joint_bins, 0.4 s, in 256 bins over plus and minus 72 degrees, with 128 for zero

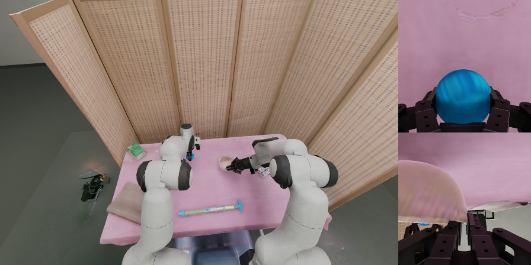R joints -13 30 4 -121 69 110 -12, 527 -133 101, 2 91 -42, -100 4 5, 7. L joints -9 39 0 -97 0 135 33, 668 144 70, -1 1 -100, -100 -5 1, 51. Camera -57 72 1115, 68 -1 -73, -4 -100 -3

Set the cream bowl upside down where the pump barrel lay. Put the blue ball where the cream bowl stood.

128 128 128 128 128 128 128 0 128 128 128 128 128 128 128 32
